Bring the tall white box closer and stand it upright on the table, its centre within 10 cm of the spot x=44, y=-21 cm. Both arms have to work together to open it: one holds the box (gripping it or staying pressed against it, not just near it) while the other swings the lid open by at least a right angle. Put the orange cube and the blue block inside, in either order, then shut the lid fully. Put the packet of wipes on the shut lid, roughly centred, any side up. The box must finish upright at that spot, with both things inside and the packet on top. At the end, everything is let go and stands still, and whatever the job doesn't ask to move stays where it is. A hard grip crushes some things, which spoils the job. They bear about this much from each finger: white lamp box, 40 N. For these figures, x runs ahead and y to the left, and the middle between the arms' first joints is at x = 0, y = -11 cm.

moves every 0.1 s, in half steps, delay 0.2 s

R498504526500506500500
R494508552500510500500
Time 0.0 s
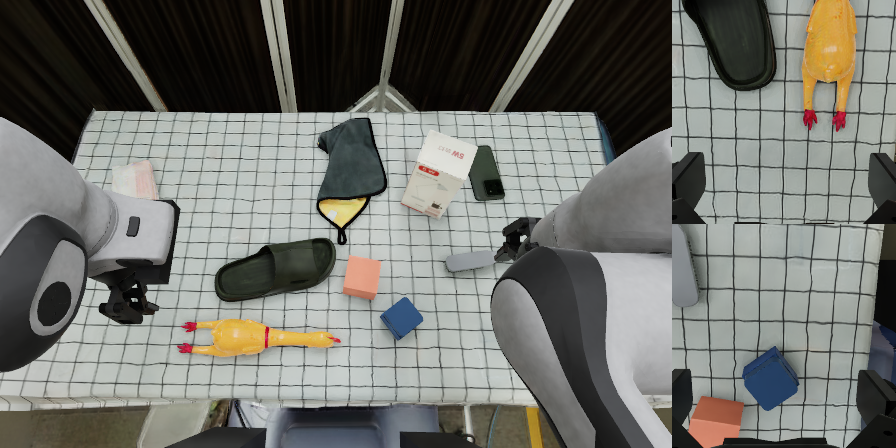C568 R562635280499600497501497400085e561548166 L436636284500600499502499400085e436549167

R491514593500516500500
R488516614500520500500
R488514622502522499500
R489514619502522499500
R488512617502522499500
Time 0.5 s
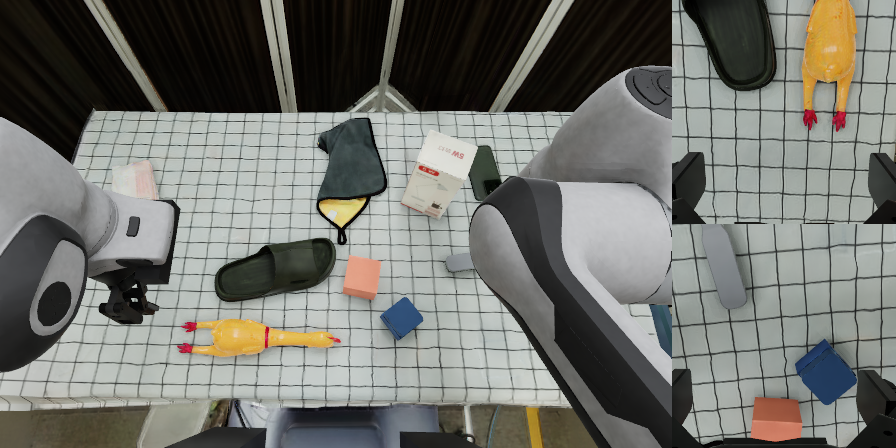C568 R560638303499600498485498401085e560542188 L436636284500600499502499400085e436549167

R489514619499522498500
R490516620499522498500
R490516620502522499500
R491526615502520499500
R492538609499516498500
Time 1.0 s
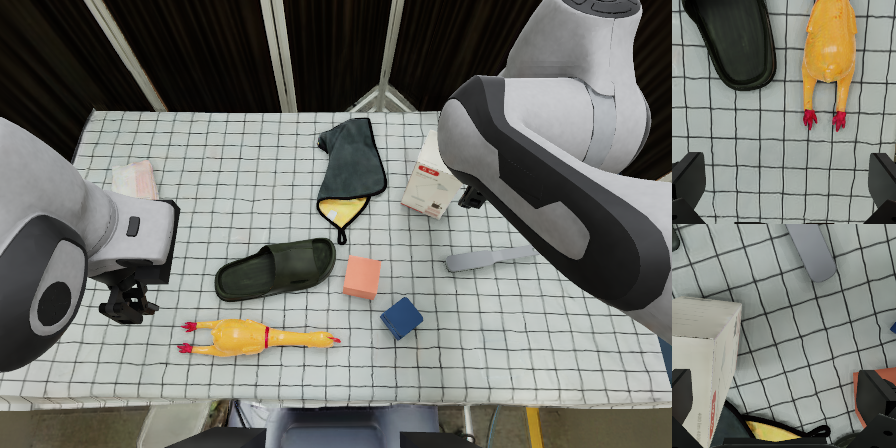C568 R556643334499600500464500407085e561544219 L436636284500600499502499400085e436549167

R492544581499508498500
R495538554
R498516518
R501502504
hold
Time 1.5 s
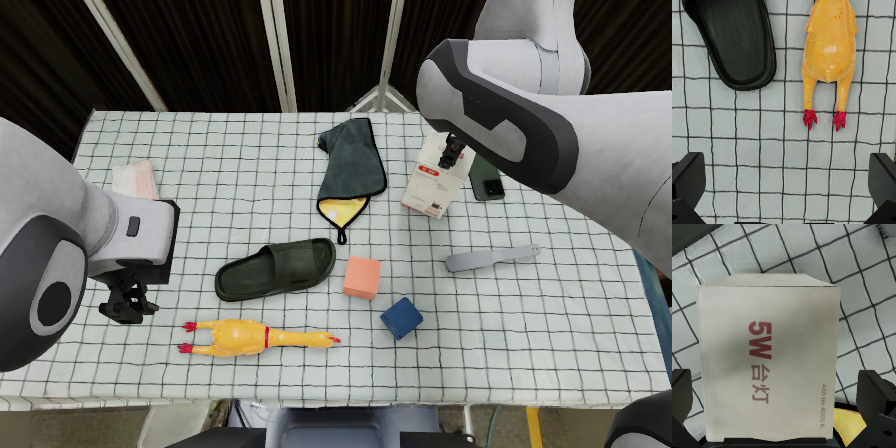C568 R555652352500600500458500409085e561550238 L436636284500600499502499400085e436549167

hold
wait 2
R500504500510498493500
R499508498519498489500
R498520494519498492500
R502526492513498494500
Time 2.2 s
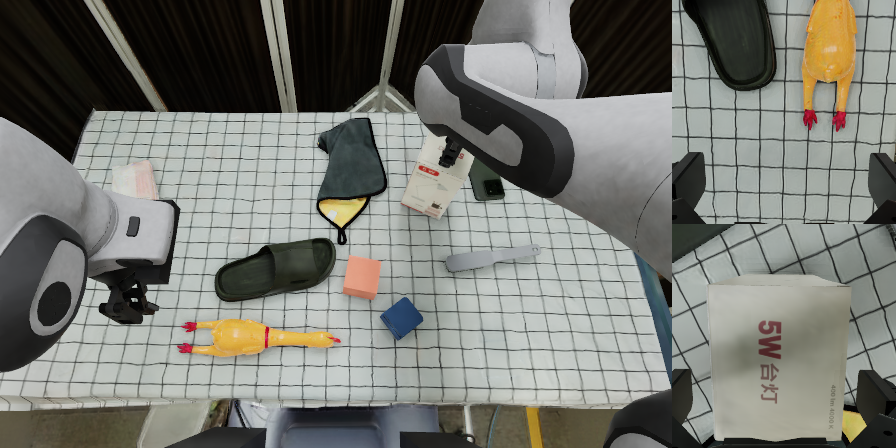C568 R555652352504600507459508409085e561550237 L436636284500600499502499400085e436549167

R507526503506500498500
R499524503
R499516506
R503508508
R503502508
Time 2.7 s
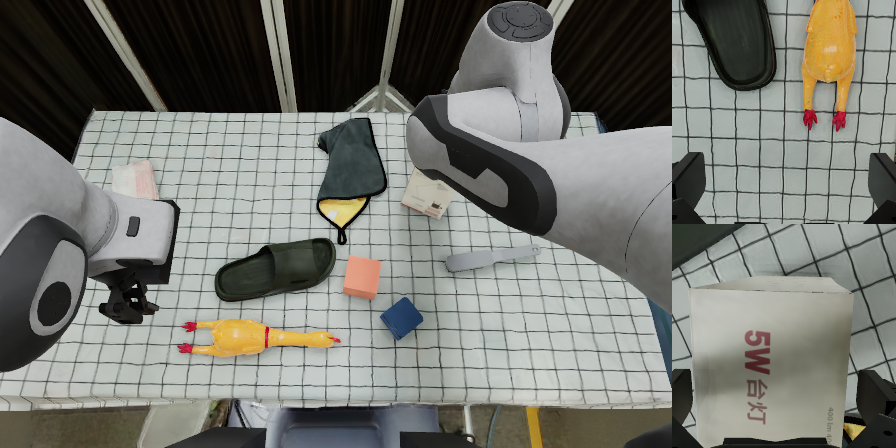C568 R555658351506599512460513410085e560549235 L436636284500600499502499400085e436549167

R504502509
R502506506
R501506504
R499512503496498501500
R499518503494498502500
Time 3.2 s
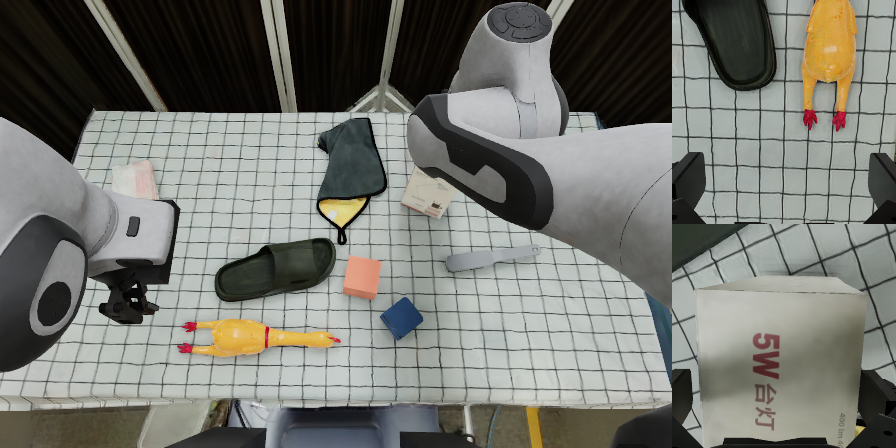C568 R555659352506599512459513410085e561550237 L436636284500600499502499400085e436549167

R499526503487500506500
R498528501484500508500
R498518501486500507500
R496510501490500507500
R496502498495500503485
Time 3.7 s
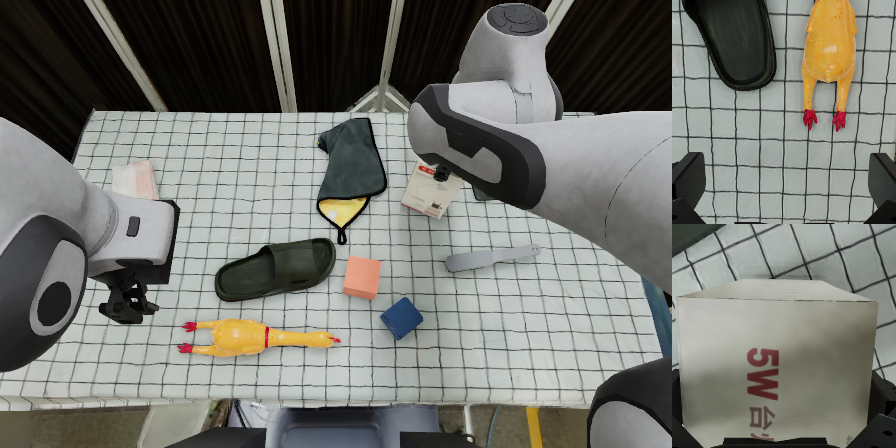C568 R556664352502600503459503409085e561552241 L436636284500600499502499400085e436549167

R500498500498500501485
R498500501500500500488
R498500501500498500488
R500500500500500500488
hold
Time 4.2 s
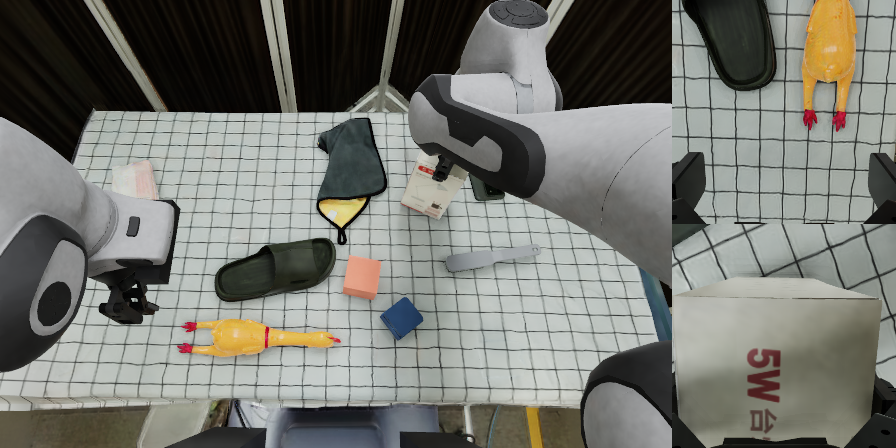C568 R555665352501600499459500409081e561553242 L436636284500600499502499400085e436548170

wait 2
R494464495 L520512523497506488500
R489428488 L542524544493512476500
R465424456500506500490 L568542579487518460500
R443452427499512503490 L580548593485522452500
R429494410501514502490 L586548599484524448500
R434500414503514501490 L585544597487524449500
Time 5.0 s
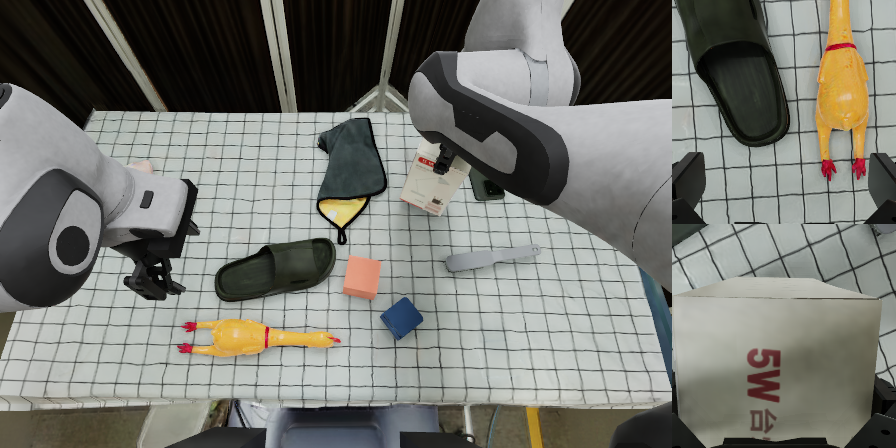C568 R548652344500600499455499410081e560548233 L449644297525596490488492401085e434544190

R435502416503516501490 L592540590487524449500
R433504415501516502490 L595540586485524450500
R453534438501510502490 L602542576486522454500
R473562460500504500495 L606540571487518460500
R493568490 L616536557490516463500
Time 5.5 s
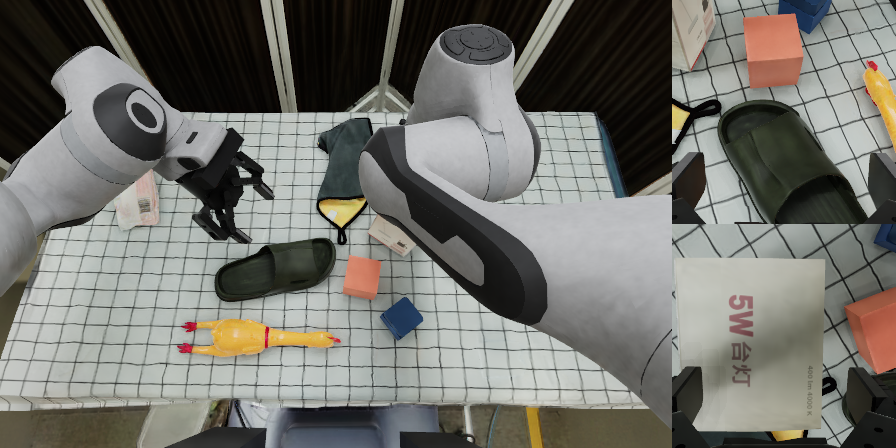C568 R531654323500600500445500416070e557543219 L473656319560574468462491408085e439548233

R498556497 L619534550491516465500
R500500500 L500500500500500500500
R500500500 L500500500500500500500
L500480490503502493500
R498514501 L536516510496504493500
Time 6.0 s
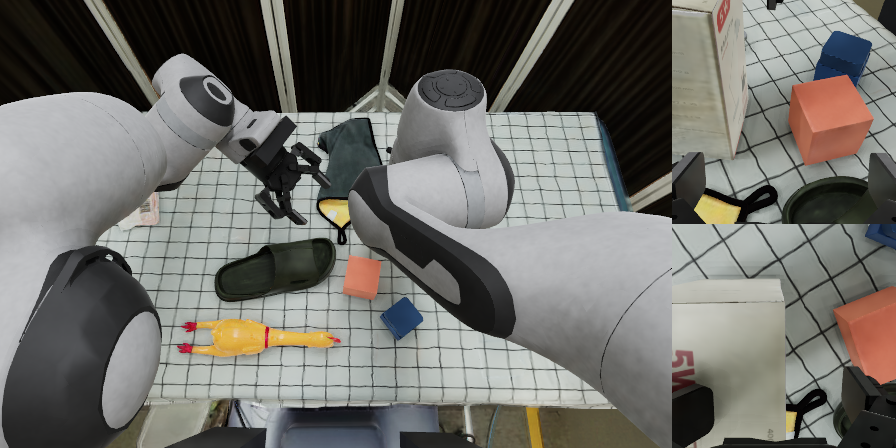C568 R531662322500600500444501417070e556544221 L488661325568562461454495411085e445560254

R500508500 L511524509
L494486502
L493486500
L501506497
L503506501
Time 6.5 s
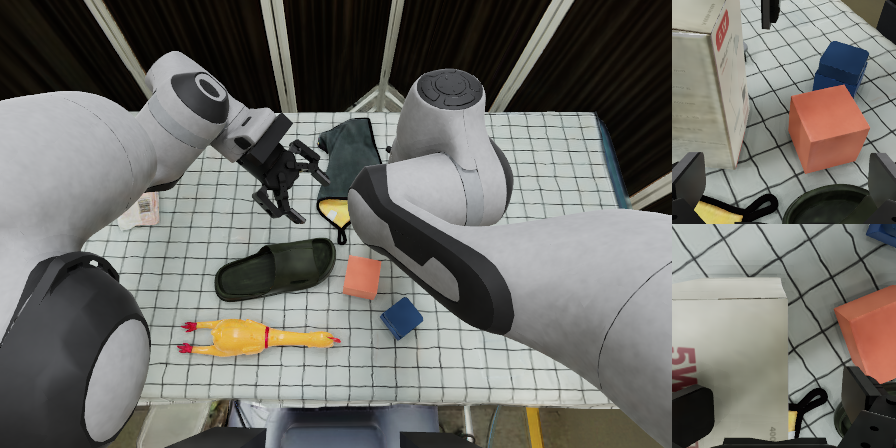C568 R530663322500600500444500417070e556544221 L492662326569559459452495412085e444559252

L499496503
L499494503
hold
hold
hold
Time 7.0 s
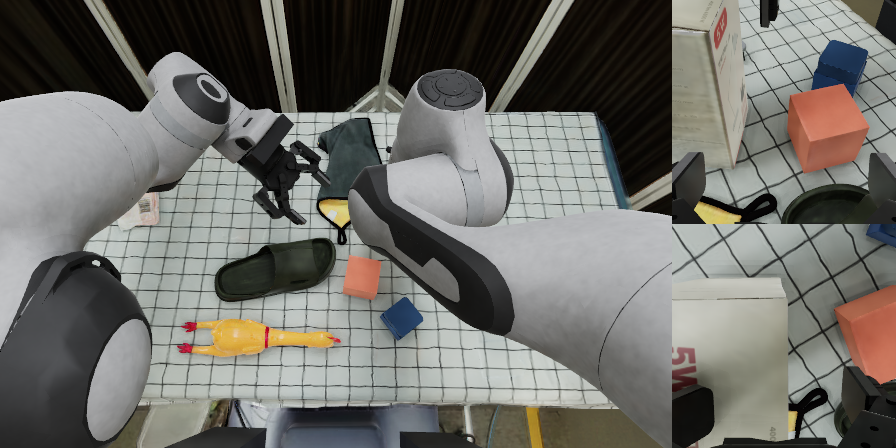C568 R530663322500600500444500417070e556543220 L492663326569559459452495412085e444559253

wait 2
R500478500
R500456500
R502440503503482501500 L522508514498502494500
R503442508504462499500 L545516527498502489500
R506456508506462501500 L565528543495504486500
R507460510504466499500 L571528548495506486500
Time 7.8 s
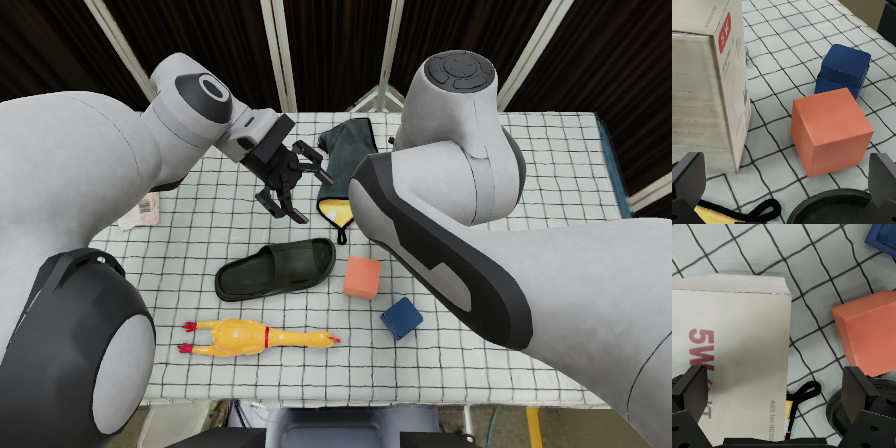C568 R531654322500600502457502410070e557542216 L497664329571556458451496413085e445563256

R503476505503480501500 L574524551494506485500
R499492503 L572524553494506485500
L557522541495504489500
R498498504 L542516534496504491500
R498496504 L518502516
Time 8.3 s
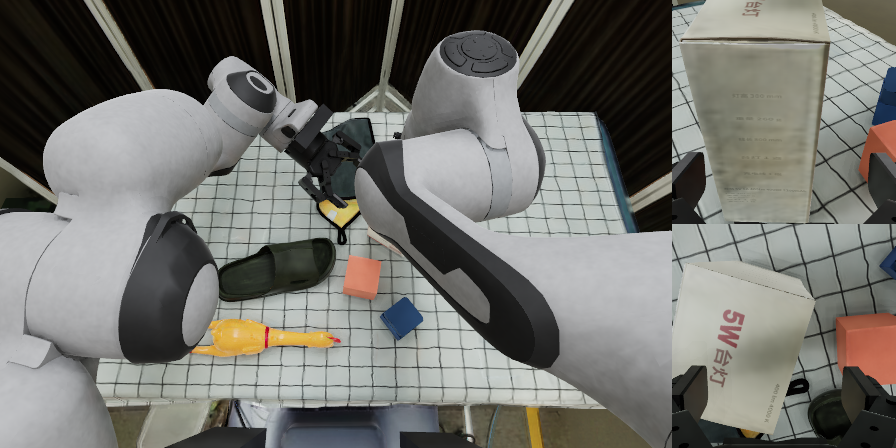C568 R532649323499600504470504405070e557542213 L516672340576544452447498415085e449578269

R498496504 L503498505
L496498498
hold
hold
hold
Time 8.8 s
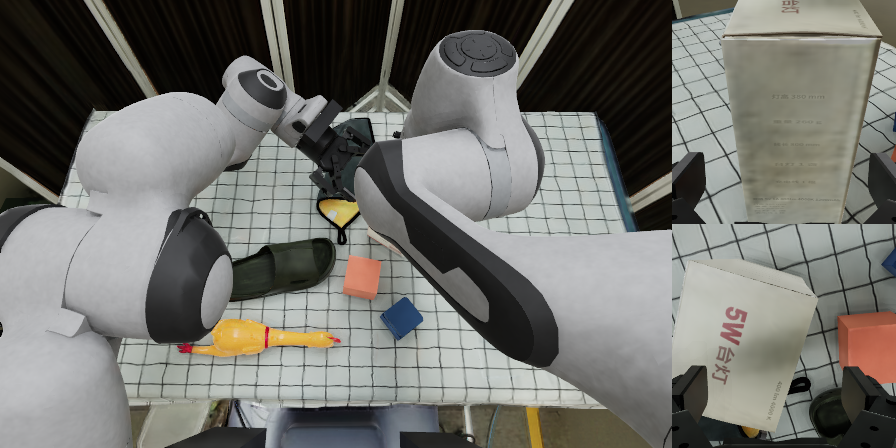C568 R532649323499600504471504404070e557542213 L518672342576542451446499416085e449585273

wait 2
R506494505502486499460 L507520493501510502500
R510490510504472499460 L514540485501520502500
R516486516504462499460 L525540483500518500500
R518488516506456498460 L527528486500512500500
R518486516507454500460 L518506488500506500500
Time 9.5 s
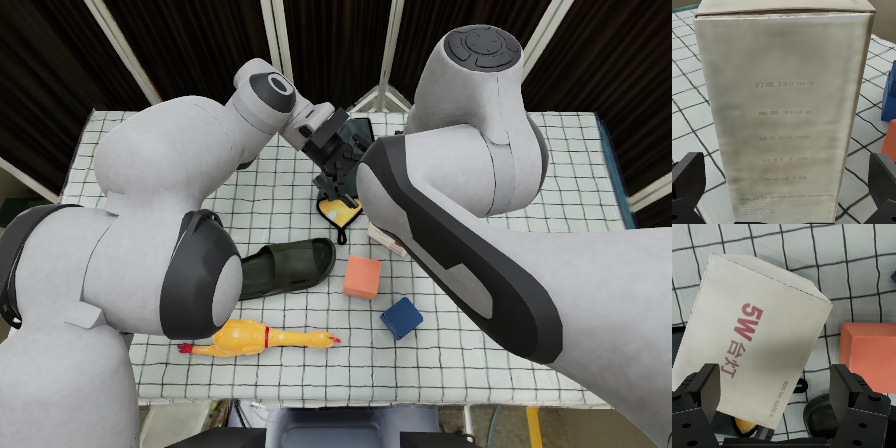C568 R533648325499600506485506401053e557542213 L520677340571543445439499421085e451588274

R517486518507454500461 L518498490
R517486515506454501470 L509500492
R516486516504454499479 L504500492
R517486518506454501488 L500498493
R515486519507454500500 L498498494
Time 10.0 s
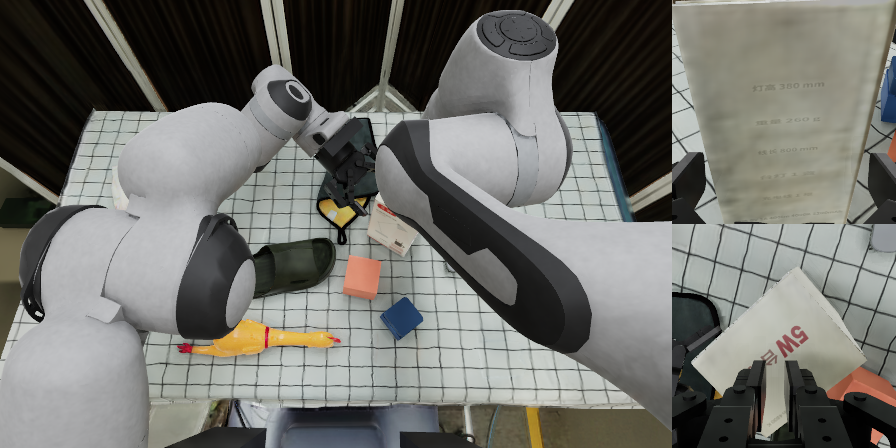C568 R538644330496599510533511406002e558542213 L524679336569543442436499424085e453590275

R515486519507454500500 L501500494
R514486517504454499500 L504500495
R514486517504454499500 L510500493500496500500
R517486518506454501499 L516500492500492500500
R512490514506466501499 L523500487500486500500
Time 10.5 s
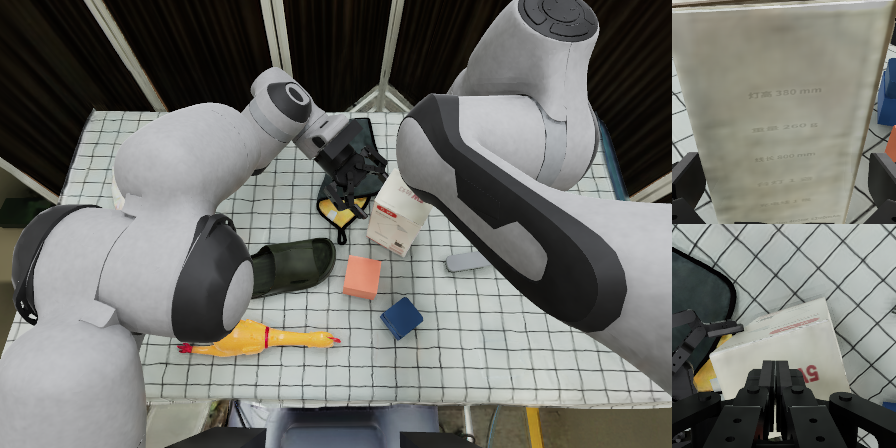C568 R541640334492599513568515428001e559542213 L525679335569543442436499423085e453588274

R510492510503474501499 L524500486500484500500
R503496505502486499499 L524500489502486499500
L520500494501490497500
L509500499499494498485
L501500502500498500485
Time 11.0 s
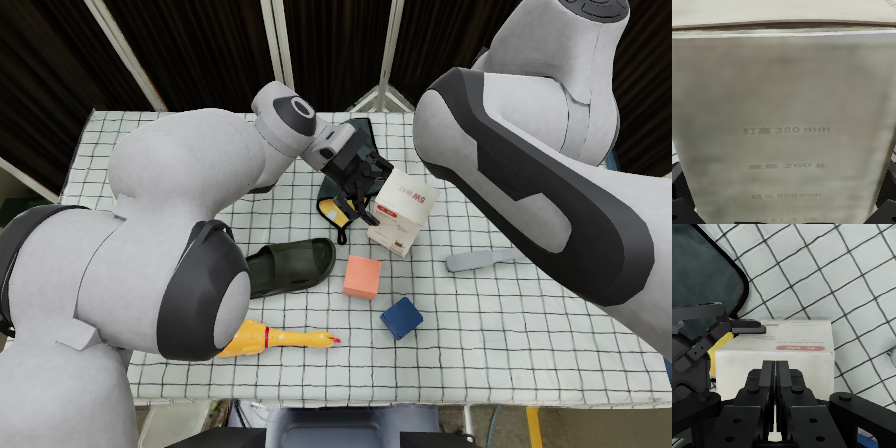C568 R544638337488598514583517447001e560542215 L531679332575543450445500416085e454582271

L499498503500500500488
L500498500500500500489
L500500500500500500489
hold
hold
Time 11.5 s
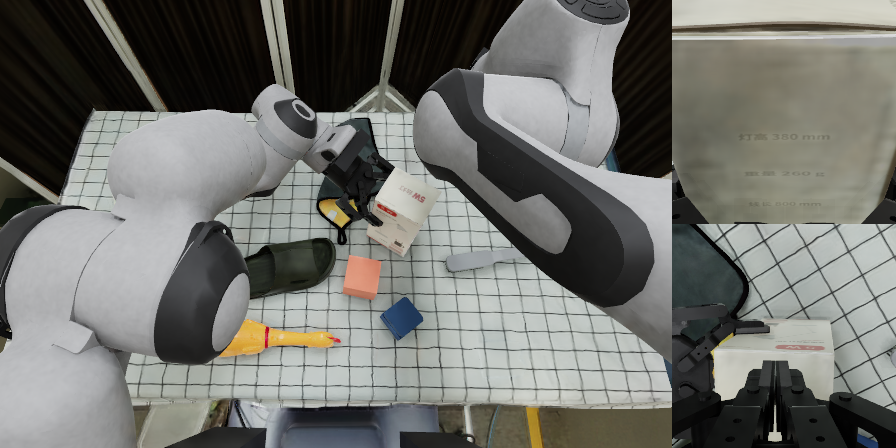C568 R544638337488598514583517447001e560542214 L531680332576543451446499416081e454582270

hold
R503518505513500498499
R506536513529498497499
R508554509541496496499
R508556509543496495499
R504550507529496497499
R499548503513498498499
R497542502
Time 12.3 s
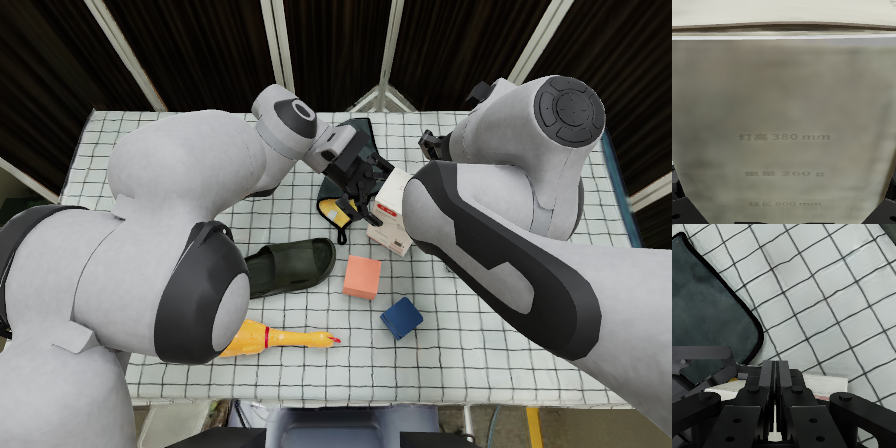C568 R546650340491590543585529456001e560542213 L531680332576543451446500416081e454582270

R496538501
R495524496
R498506501
R501496502
hold
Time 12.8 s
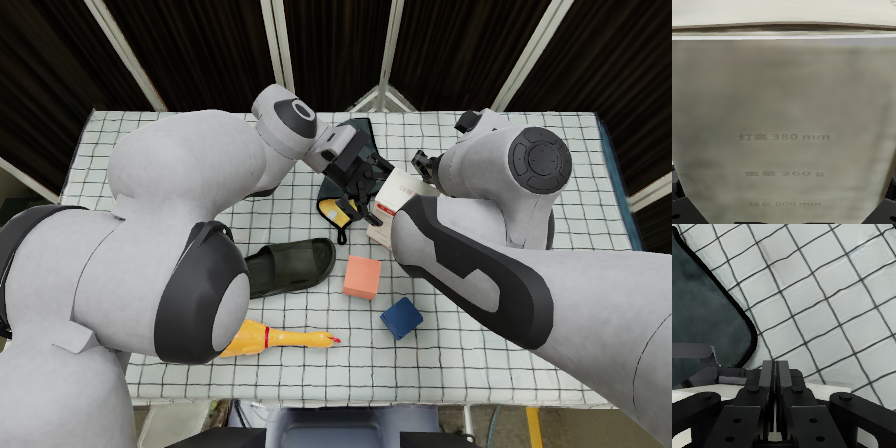C568 R545657339491589544585529457001e559543217 L531680332576543451446500416081e454582270

hold
hold
hold
R497500499
hold
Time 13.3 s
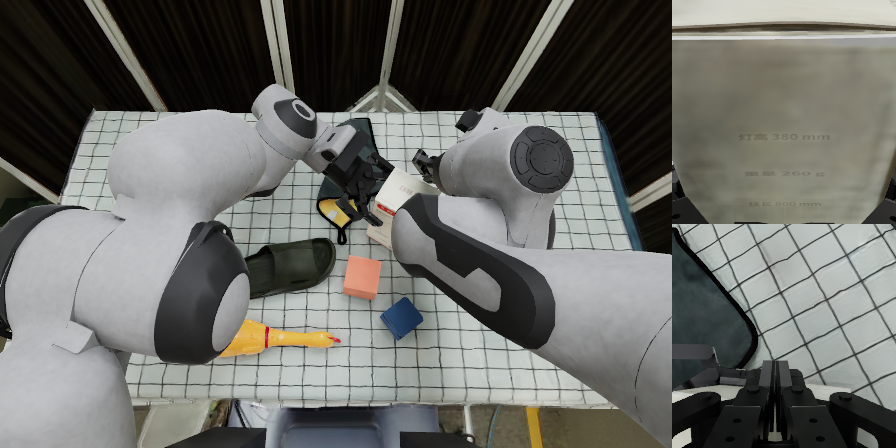C568 R545657339491589544585529457001e559543217 L531680332576543451446500416081e454582270

hold
hold
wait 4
R487500477
R485500474
R486496476
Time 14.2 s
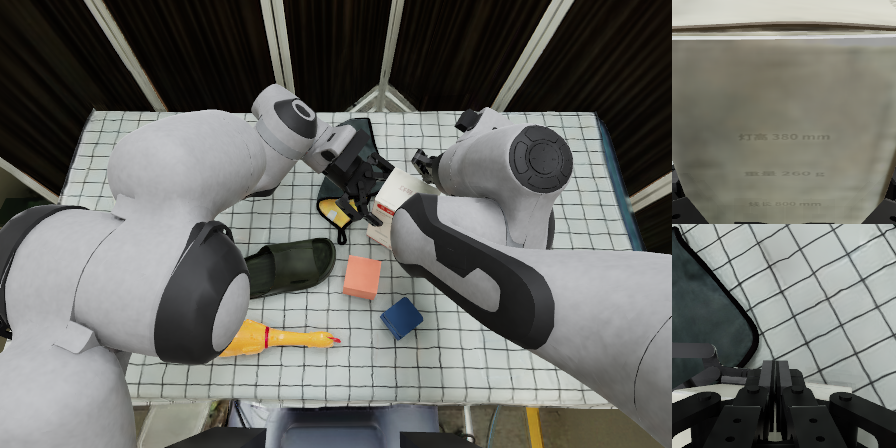C568 R544657339491589544585530457001e559542216 L530679332576543451445500416081e454581270

R489496488 L503502512
R490494490 L505502514
R489492488 L505504514
R489490488 L503504512
R487492485 L503504512
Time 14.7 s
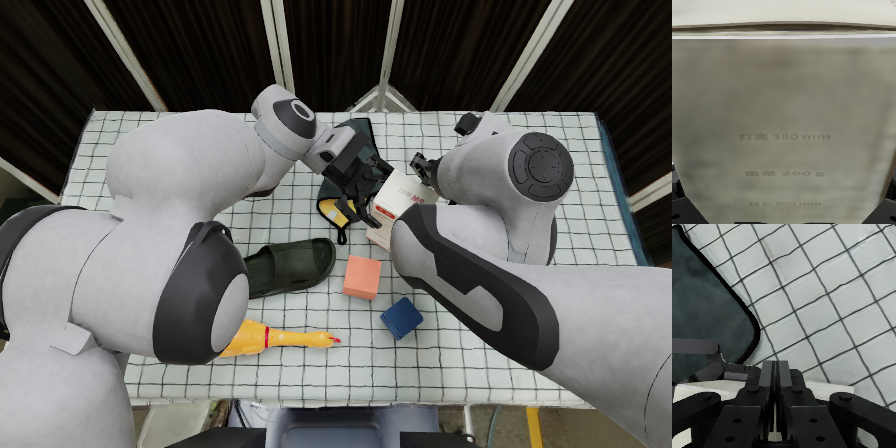C568 R544655337492589545585530457001e559542213 L530679331575542449444500417082e454581270

R485494481 L504504509
R486496483 L505500504
R489498483 L505498504
R490496485 L505498504
R490490485 L505498504
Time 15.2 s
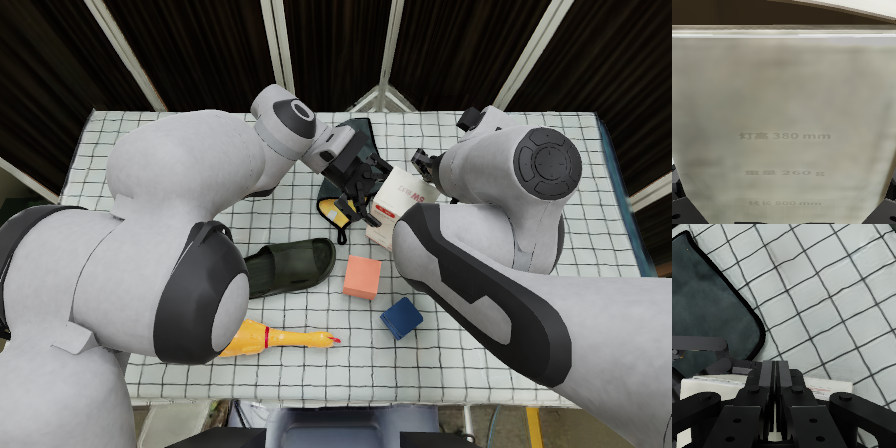C568 R543651337492589546585530457001e560541210 L530680332575543450445500416082e454581270

R489486483 L505498504
R488484482 L505498504
R488484482 L505498504
R487486480 L505498504
R485488478 L505498504
